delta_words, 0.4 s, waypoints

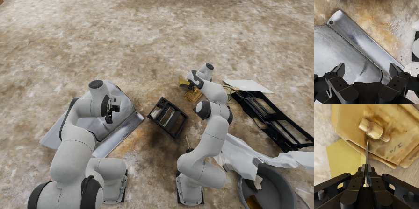R 324 1182 950, -28 95 15, -21 9 -97, 3. L -271 933 500, 2 100 1, 1 1 -100, 85. Camera 1246, 2 84 54, 100 -2 0

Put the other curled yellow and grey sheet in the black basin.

R right 3 down 2 near 1 tipaway 0 close 3 L right 5 up 4 away 24 tipaway 2 tipleft 1
